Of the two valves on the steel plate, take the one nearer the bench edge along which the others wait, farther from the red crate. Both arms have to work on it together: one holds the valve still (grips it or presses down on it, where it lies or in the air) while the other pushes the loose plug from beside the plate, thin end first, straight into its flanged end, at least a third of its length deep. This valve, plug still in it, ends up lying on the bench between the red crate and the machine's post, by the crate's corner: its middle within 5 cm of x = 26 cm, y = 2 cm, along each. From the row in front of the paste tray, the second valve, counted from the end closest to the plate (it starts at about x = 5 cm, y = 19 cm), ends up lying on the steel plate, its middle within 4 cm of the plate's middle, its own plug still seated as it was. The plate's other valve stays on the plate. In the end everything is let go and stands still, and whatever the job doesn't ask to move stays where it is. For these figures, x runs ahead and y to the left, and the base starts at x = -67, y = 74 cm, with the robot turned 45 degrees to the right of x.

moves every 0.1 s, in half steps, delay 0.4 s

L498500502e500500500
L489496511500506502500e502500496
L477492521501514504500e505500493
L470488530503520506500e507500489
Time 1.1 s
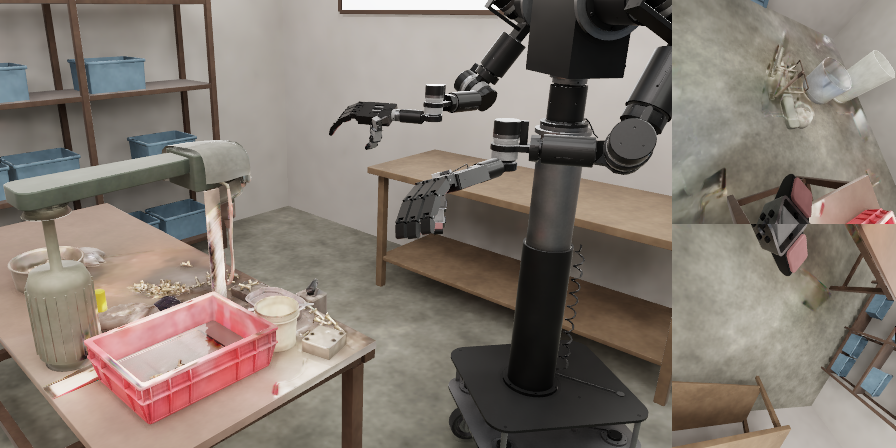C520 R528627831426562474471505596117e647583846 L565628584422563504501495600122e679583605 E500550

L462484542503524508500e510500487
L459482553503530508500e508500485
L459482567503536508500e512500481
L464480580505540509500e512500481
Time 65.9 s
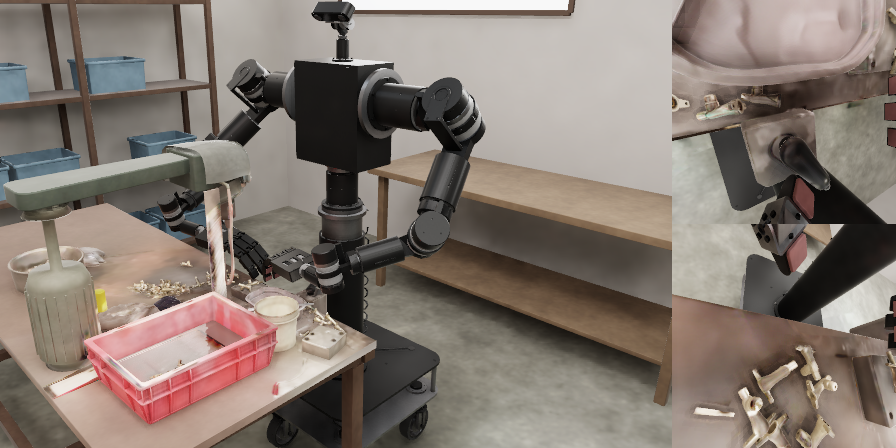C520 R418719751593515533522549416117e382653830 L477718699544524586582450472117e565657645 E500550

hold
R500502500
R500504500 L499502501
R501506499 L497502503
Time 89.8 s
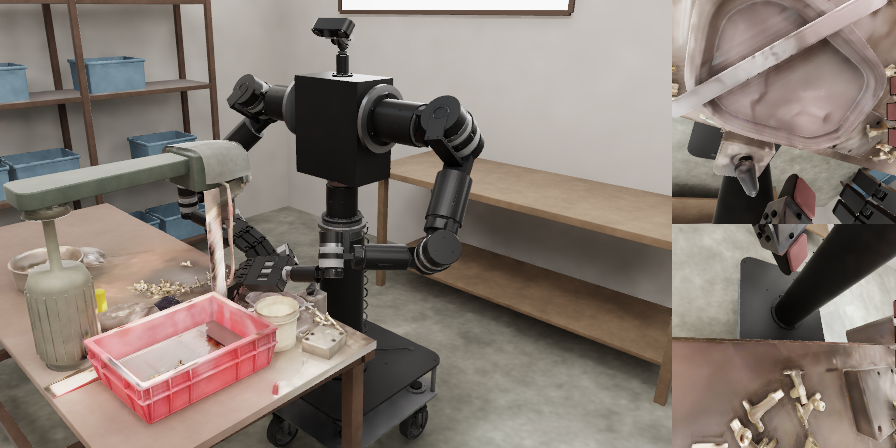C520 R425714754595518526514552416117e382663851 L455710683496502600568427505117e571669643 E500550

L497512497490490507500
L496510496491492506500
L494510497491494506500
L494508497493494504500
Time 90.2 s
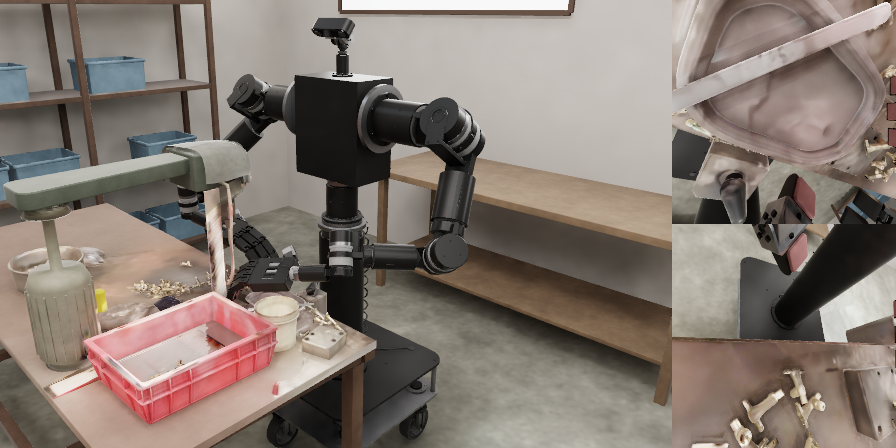C520 R425714754595518526514552416117e382663851 L454714683485512598572433519117e578672649 E500550

L497506497496494501500
L500502503496498501500
L501498510496502501500
L504494516496500501500
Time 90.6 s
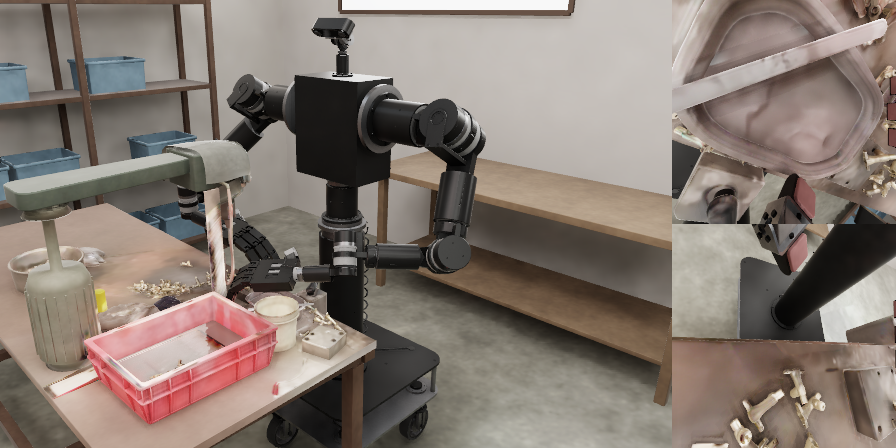C520 R425714754595518526514552416117e382663851 L452717682478518596574438528117e580674654 E500550

L507490518
L514488517497504503500
L520486511497508503500
L517490506
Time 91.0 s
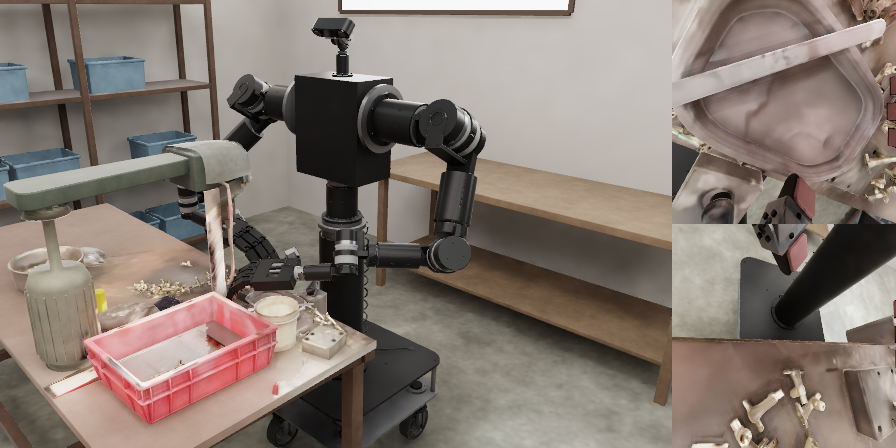C520 R425714754595518526514552416117e382663851 L452717683477521595574440531117e582675656 E500550

L517490506500506503500
L523486506500510506500
L524486502500510506500
L518488502500508503500
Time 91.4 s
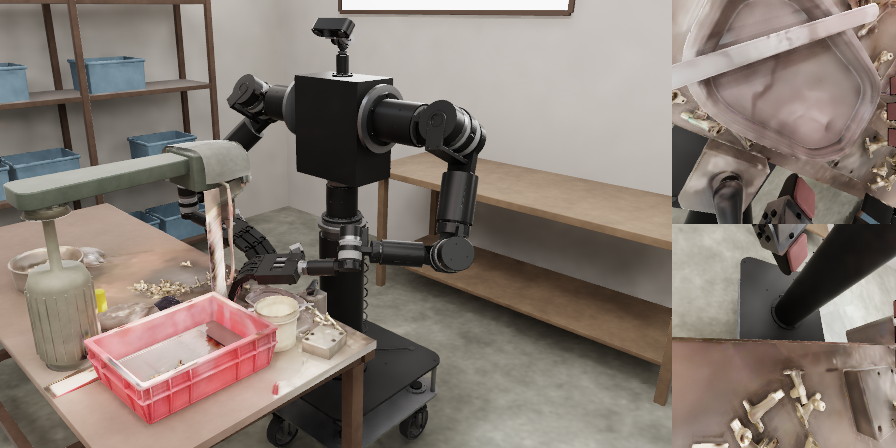C520 R425714754595518526514552416117e382663852 L455715686480523595576442530117e584675657 E500550

L520490500501508501500
L524490502501510504500
L524490502501510504500
L518492502501508501500
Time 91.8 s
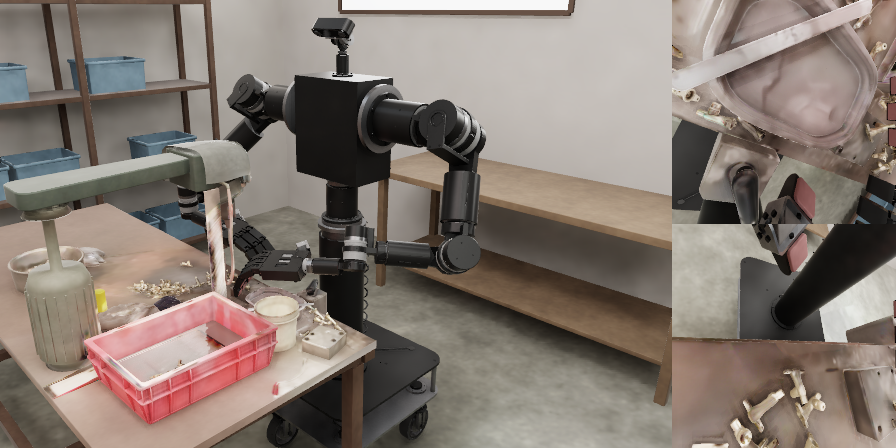C520 R425714754595518526514552416117e382663852 L460712688485522596579445525117e588674652 E500550

R504500499 L520494500501506501500
R507500496 L524494499501506501500
R507500496 L525494497501508501500
R507498496 L527494499503508503500
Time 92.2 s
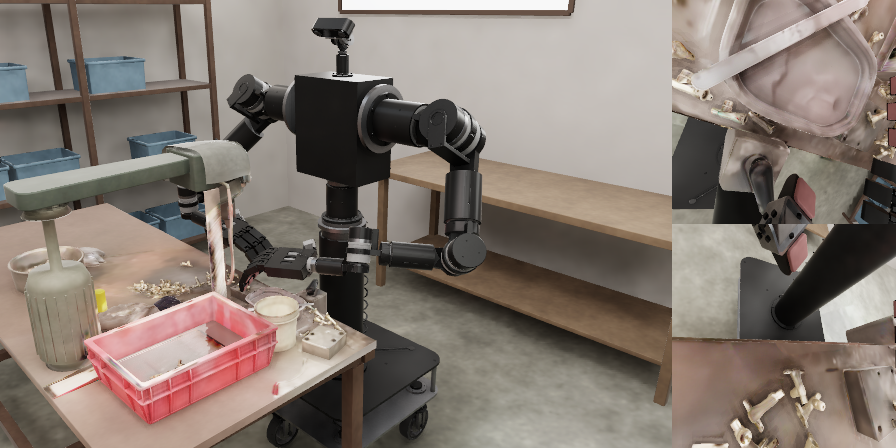C520 R425714754595518526514552416117e382663851 L465710688492521597582446518117e591672647 E500550

R506498497 L517496497
R509500494 L516498496500502500500
R511500492 L524496496501504501500
R514498492 L527496496501506501500
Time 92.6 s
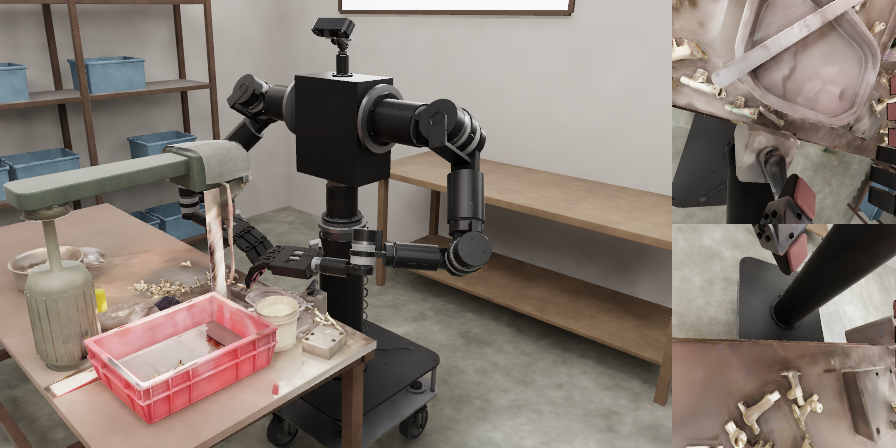C520 R426713753595518526514552415117e383664851 L470709688497520598584448513117e593671645 E500550

R516498490 L526496495503506500500
R516500490 L526496495503506500500
R511500494 L520498495
R513498493 L520498495501504501500
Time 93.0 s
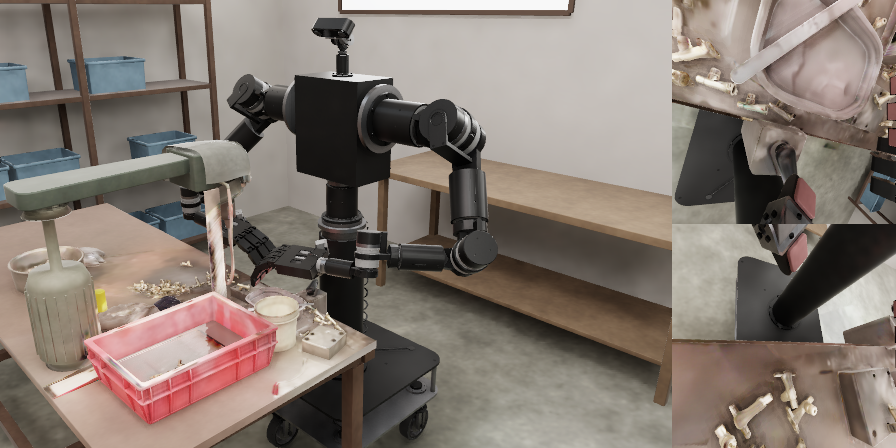C520 R428713752595518526514552415117e383664850 L475708688500519598585448510117e597670643 E500550

R516498487 L526498495
R518498487 L526498492503504500500
R517498489 L526498492503506500500
R517500489 L526498492500504500500
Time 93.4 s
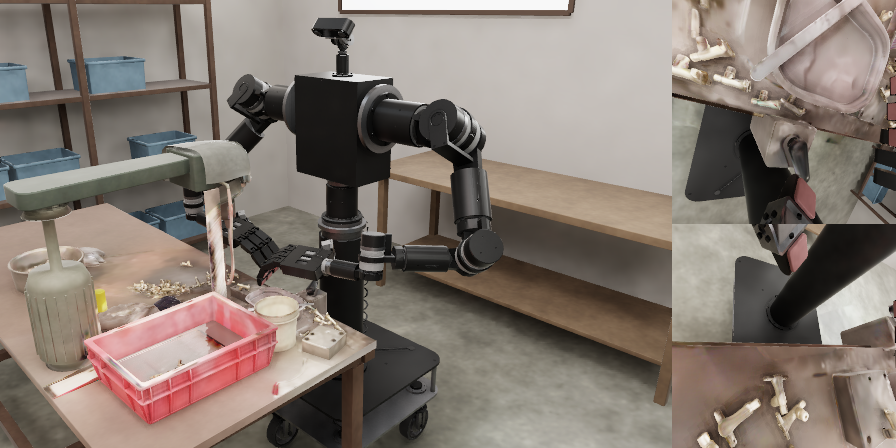C520 R431713750595518526514552416117e384665849 L480708687504517598586449505117e600669642 E500550

R517500489 L526498492500504500500
R518498487 L524498490503504500500
R520498486 L523498489501504501500
R520500486 L524498487501504501500
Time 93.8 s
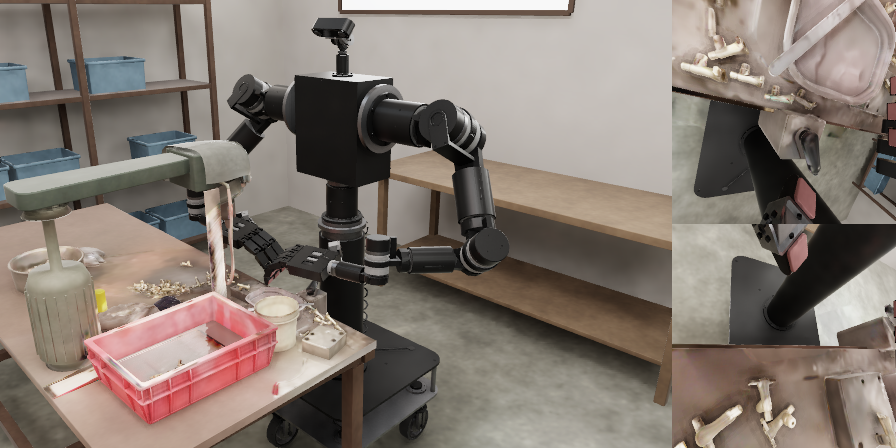C520 R435713747595518526514552416117e385666847 L486707685508516598586449501117e603668641 E500550

R520500486 L526498489501504499500
R520498486 L524500490500504500500
R511498492 L514500492
R511500489 L516500490501504499500
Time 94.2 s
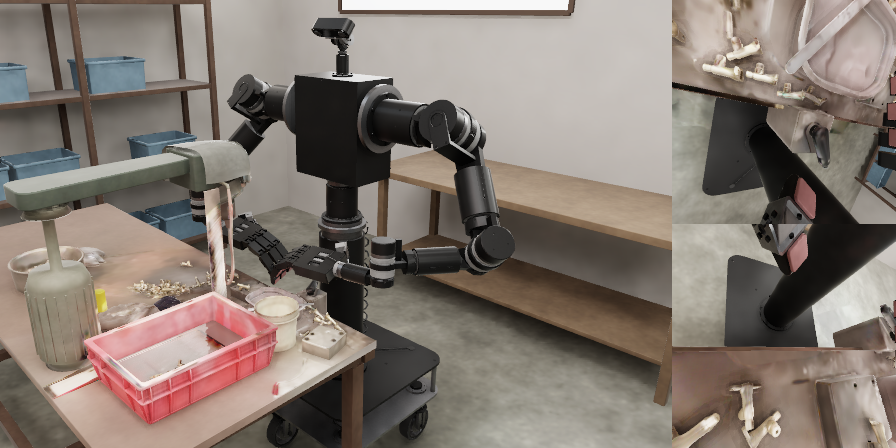C520 R439713744595518526514552416117e387667845 L491707683511515598586450498117e606667639 E500550

R517500483501498499500 L521502487
R520498480 L520502486501504501500
R519500479 L523502486
R519500479500498500500 L521502485500502500500
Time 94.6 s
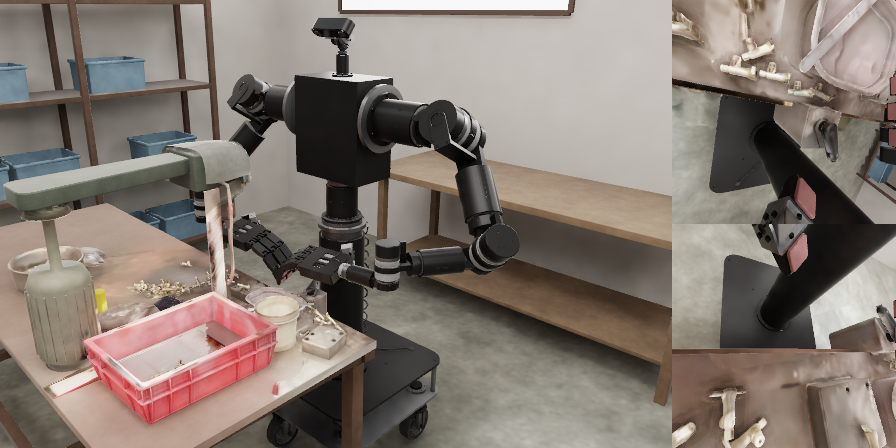C520 R442713742595518526514552416117e388668843 L496707681514515598586450495117e608666638 E500550

R516500485 L517502489
R514500483501498501500 L514502489500504500500
R514500480503496500500 L518504487
R516500479 L519504485500502500500
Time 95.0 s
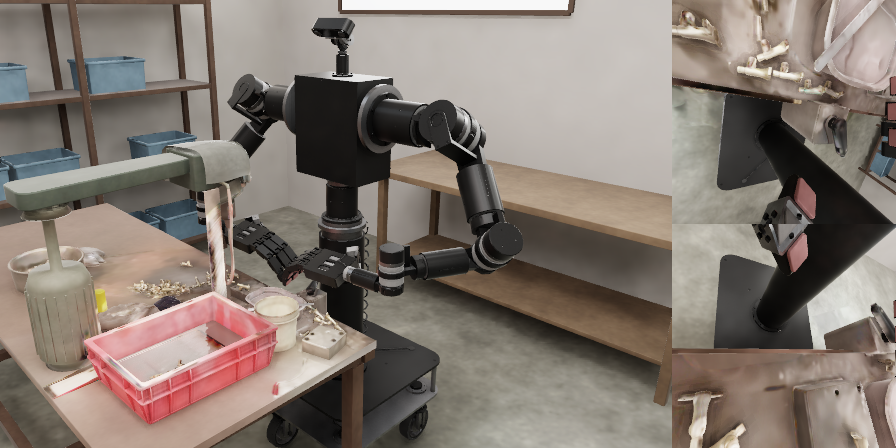C520 R446713738595517528515552416117e390669839 L500708679517514598586450492117e610665637 E500550

R517500478501496499500 L521506485500504500500
R517500478 L521506485
R516500476500498500500 L519504485500502500500
R511500486 L513502490
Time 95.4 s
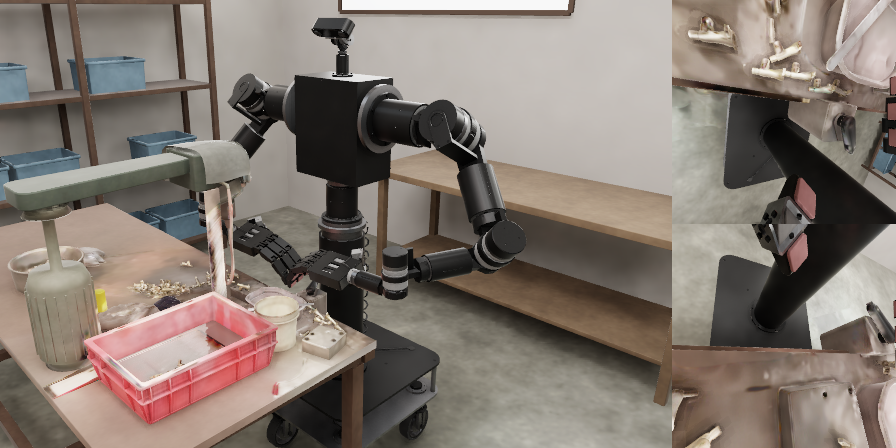C520 R449714734594517530517553417117e390669833 L504708676519514597586450490117e611664636 E500550

R511500486500498500500 L514502489500502500500
R513502482503496500500 L520506486501504501500
R513502482 L518506485
R513502482 L517506486500502500500
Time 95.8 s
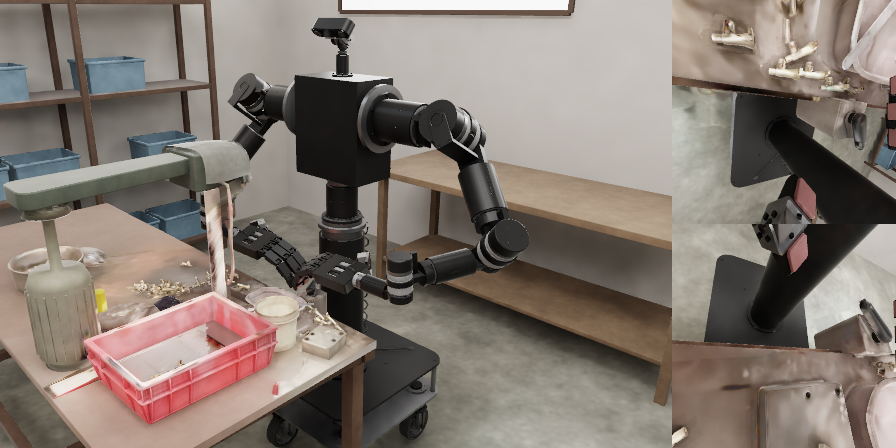C520 R453714729593516532519554418117e392670827 L509710673522514597586450488117e613663634 E500550

R513500485 L516506487
R510500487 L514504489500502500500
R504500493500498500500 L509502494
R504502493 L506502494
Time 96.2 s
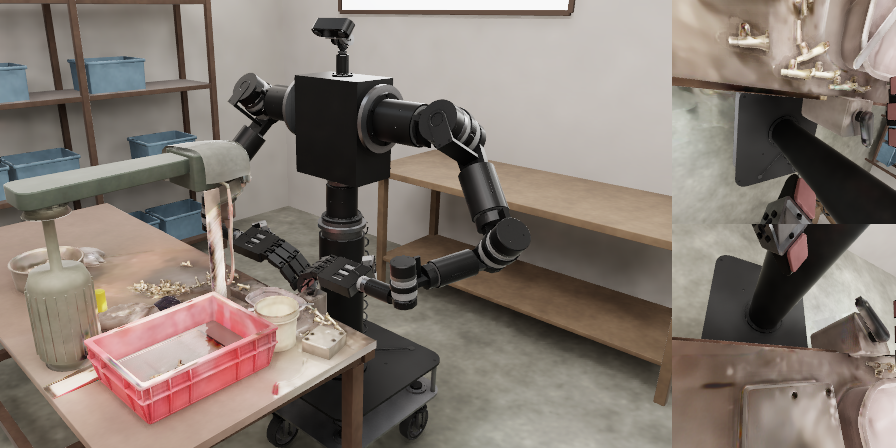C520 R455714726593516533520555419117e392670823 L512711671523514596586451486117e613662634 E500550

R507502490 L510504493
R507502490 L510504493
R507502490 L510504493500502500500
R507502493 L510504493
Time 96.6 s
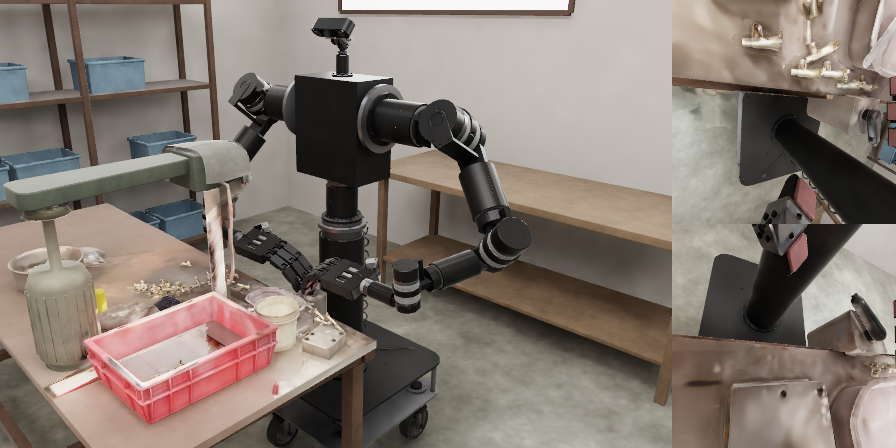C520 R457715723593516534521555419117e394670819 L515712668525514596586451485117e614662633 E500550

R506502494 L507502493
R504500493 L504502496
R504500493 L504502499
R503502494 L504502499
